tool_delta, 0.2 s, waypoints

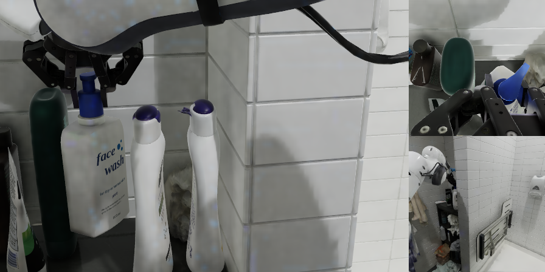R -143 229 709, -7 85 53, 99 0 12, 31. Camera 459, 0 37 93, 100 0 0

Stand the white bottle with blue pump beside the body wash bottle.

R472496484496500506469
